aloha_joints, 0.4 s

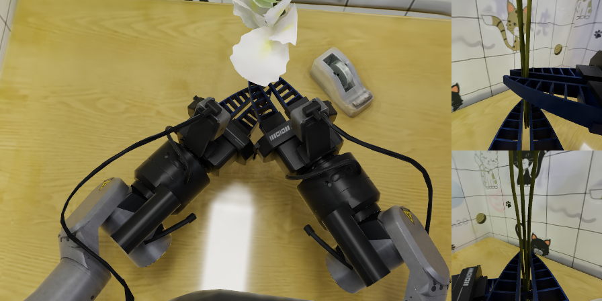R joints -10 -17 28 -84 25 -15 -52, 473 3 188, 79 62 0, 62 -79 1, 12. L joints -12 11 -24 -70 -25 -22 55, 471 -8 139, 79 -62 -3, -62 -79 6, 8. Camera 128 7 920, 30 4 -95, 12 -99 0
[-0.201, 0.185, -0.424, -1.229, -0.440, -0.385, 0.967, 0.07, -0.175, -0.293, 0.488, -1.468, 0.443, -0.256, -0.910, 0.12]

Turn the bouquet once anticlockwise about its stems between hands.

[-0.204, 0.201, -0.436, -1.232, -0.439, -0.391, 0.953, 0.39, -0.192, -0.309, 0.495, -1.458, 0.436, -0.271, -0.890, 0.00]
